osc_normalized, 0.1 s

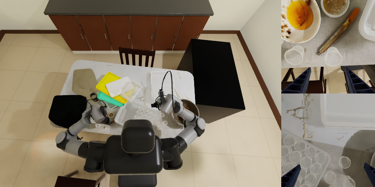R 368 -217 225, 37 5 -93, 9 -100 -1, 103. L 238 267 113, 0 0 -100, -16 -99 0, 58. Camera 5 -23 1271, 41 -3 -91, -2 -100 2

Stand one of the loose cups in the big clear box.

[-0.062, -0.038, 0.025, -0.005, 0.069, -0.033, -1.00, -0.039, -0.013, -0.038, 0.001, 0.003, -0.004, -0.10]
